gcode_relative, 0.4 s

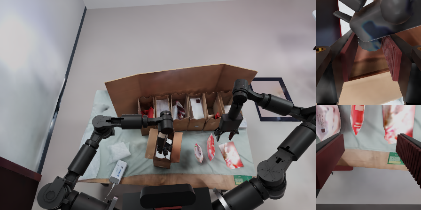R 314 -366 268, -11 -4 -99, 0 -100 4, 63. L 323 -4 134, -13 8 -99, -91 39 15, 29. Camera -102 14 1300, 55 -1 -84, -6 -100 -3

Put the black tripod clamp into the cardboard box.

T1 G91 G1 X0.0 Y0.0 Z0.0 A0.0 B0.0 C0.0 S63.9
T2 G91 G1 X2.5 Y-3.7 Z30.9 A0.5 B0.3 C0.0 S17.4
